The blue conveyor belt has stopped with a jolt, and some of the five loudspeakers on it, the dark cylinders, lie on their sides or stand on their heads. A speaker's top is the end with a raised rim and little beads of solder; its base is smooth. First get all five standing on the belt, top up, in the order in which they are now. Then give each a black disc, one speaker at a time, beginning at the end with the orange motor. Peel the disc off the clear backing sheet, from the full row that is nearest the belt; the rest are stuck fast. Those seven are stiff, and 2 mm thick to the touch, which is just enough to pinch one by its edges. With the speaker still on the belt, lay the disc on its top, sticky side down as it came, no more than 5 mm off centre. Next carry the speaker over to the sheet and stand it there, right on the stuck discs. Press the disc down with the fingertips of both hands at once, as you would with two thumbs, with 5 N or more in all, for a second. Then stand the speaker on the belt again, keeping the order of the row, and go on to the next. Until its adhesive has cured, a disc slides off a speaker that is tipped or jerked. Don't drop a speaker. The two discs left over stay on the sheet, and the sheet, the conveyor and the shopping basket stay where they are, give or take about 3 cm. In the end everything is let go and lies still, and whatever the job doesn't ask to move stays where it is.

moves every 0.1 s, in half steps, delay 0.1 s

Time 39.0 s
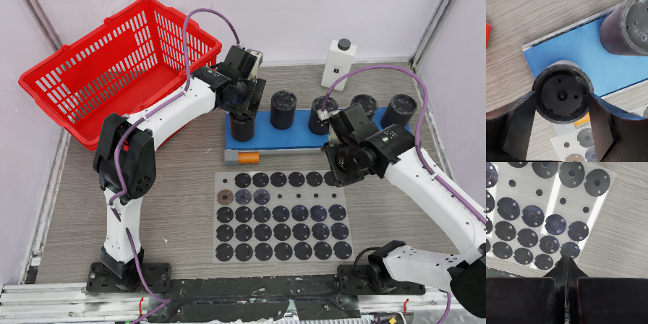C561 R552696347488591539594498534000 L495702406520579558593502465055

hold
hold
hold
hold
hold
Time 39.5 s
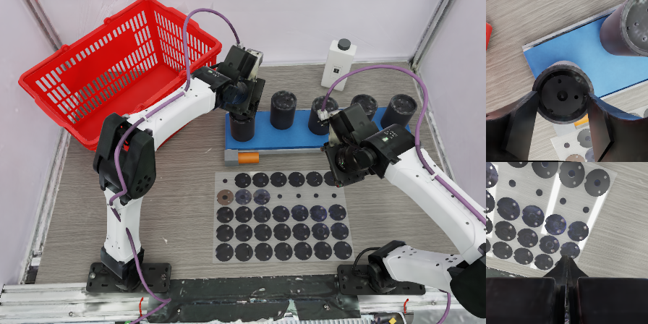C561 R552696347488591539594498534000 L495702406520578559594503465053

hold
hold
L499502497
hold
hold
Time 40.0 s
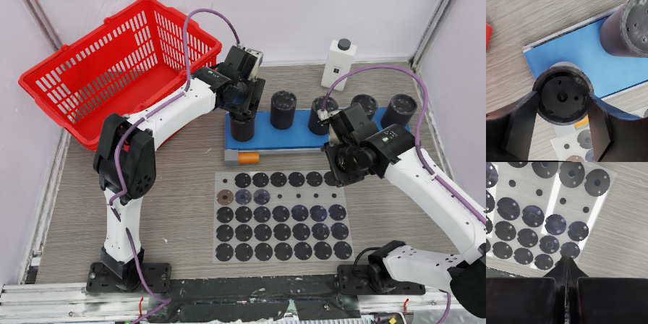C561 R552696347488591539594498534000 L495702407520578559594503465053

hold
L498500499500500500535
L498500499500500500535
L498498499500500500525
hold
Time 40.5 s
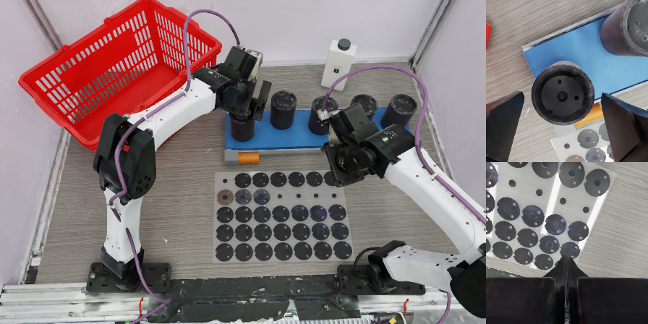C561 R552696347488591539594498534000 L495702406520579559594503465086

L500496500
L500496500
L500496500
L506504508503500497500
L510512514508500494500
L509526511506500496500
L506536506
L503534503
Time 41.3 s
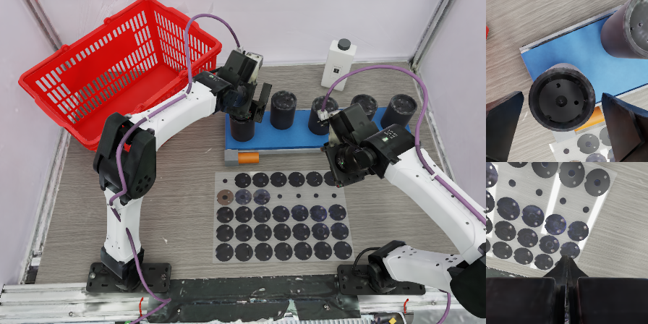C561 R552696347488591539594498534000 L495705407520578560594502465087

L503536503501500498500
L500534500497500501500
L500530500
L500526500
L499526497
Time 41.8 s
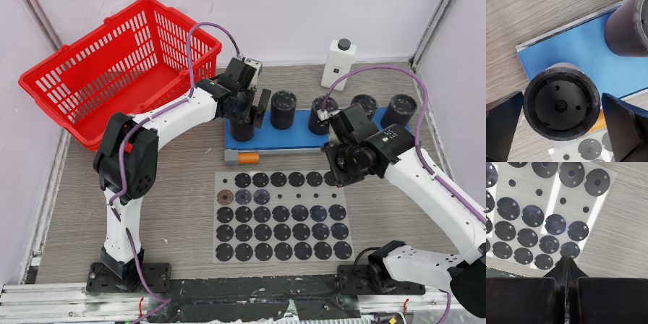C561 R552696347488591539594498534000 L495710406521578560594502465087

L500516500497500501489
L503510503498500499489
L503510503498500499492
L503510503
L503510503
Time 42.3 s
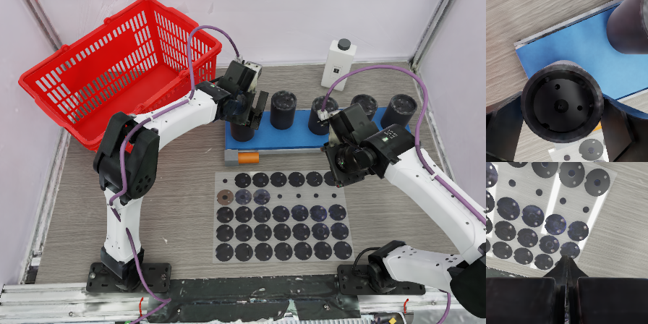C561 R552696347488591539594498534000 L495712406520578559594502465076

L503510503
L501508503497500501485
L502506501500500500485
L502498501500500500489
L502500501500500500489
L501500503500500500489
L498488499
L497478497
L496452492500498500490
L496428488
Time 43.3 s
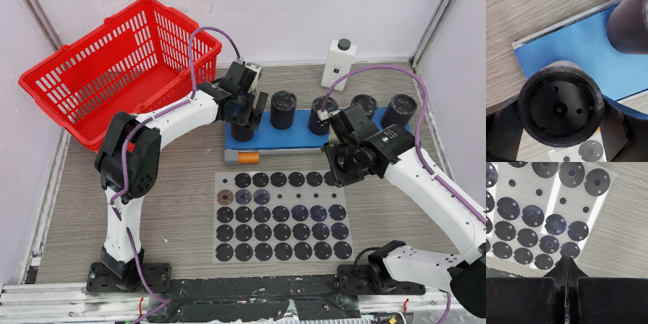C561 R552696347488591539594498534000 L495713406520579558594502465072

L501412458504494499490
L509400436511492498490
L516408396512492496490
L515412368515492492490
L504432356513490494490
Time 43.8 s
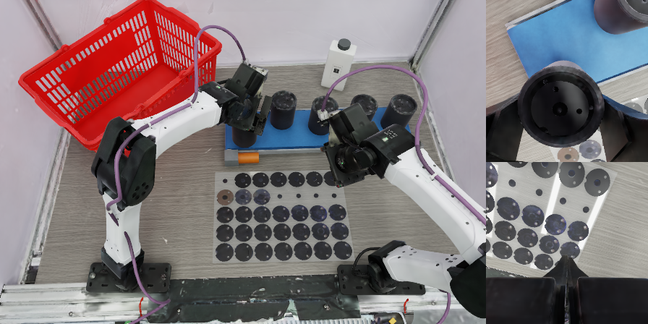C561 R552696347488591539594498534000 L498707395518580557593505464072

L497452360511488493490
L491470364508486494490
L488482367508486496490
L485490368508486494490
L487492371508488494490
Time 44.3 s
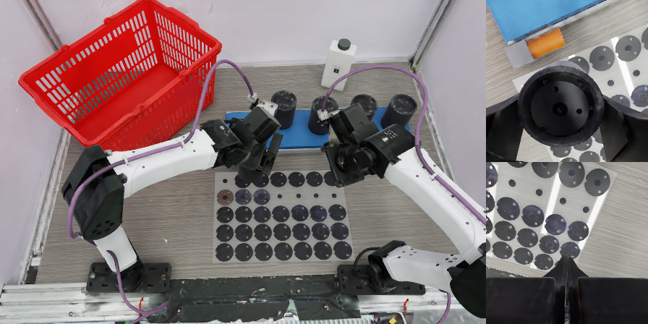C561 R552696347488591539594498534000 L501704365519580558593505463072

L490502380508488490490
L497510391508490490490
L497522427506490487490
L499530460508490488490
L488526492508488490490
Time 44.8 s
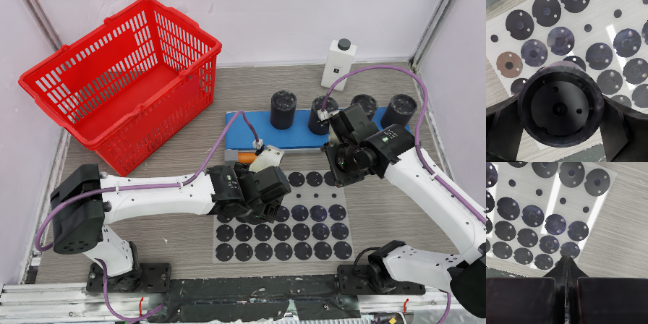C561 R552696347488591539594498534000 L503711340521580556591504459072

L480518508510488495490
L485500512510490497490
L490490511510492497490
L494486513510494495490
L494486513510494497490
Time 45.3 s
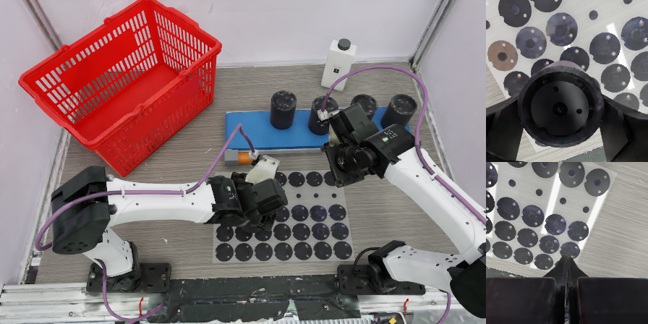C561 R552696347488591539594498534000 L501716338520581556592504462072

L493486515510494497490
L491486514510494497490
L492488510508494496490
L494488506505496497490
L497488503
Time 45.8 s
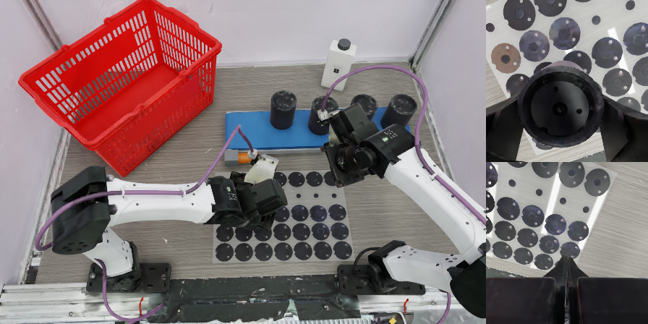C561 R552696347488591539594498534000 L501716339519579558593505464072

L499488502
L500492500
hold
hold
hold
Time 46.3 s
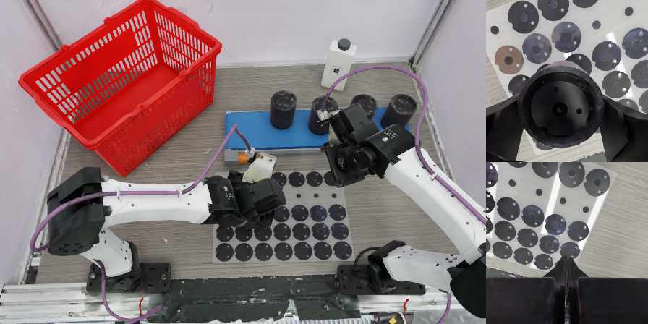C561 R552696347488591539594498534000 L501714340520578560594503465072

hold
L503508499500502500490
L504512499501500498490
L504518499
L502524501
L502528501
L502528501
L503526499500500500490
L500526500499500502490
